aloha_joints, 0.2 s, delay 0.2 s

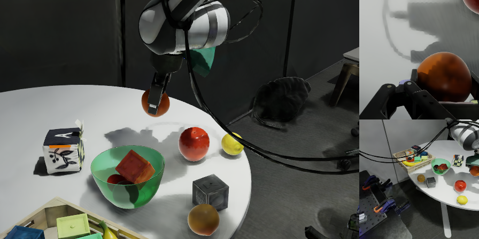R joints -21 50 -2 -85 9 153 -48, 722 -306 114, 28 -8 -96, -29 94 -16, 68. Camera 197 559 576, 42 -79 -45, -88 -47 0
[-0.369, 0.871, -0.043, -1.491, 0.164, 2.664, -0.833, 0.77]

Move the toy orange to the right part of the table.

[-0.422, 1.024, -0.052, -1.312, 0.184, 2.726, -0.811, 0.31]
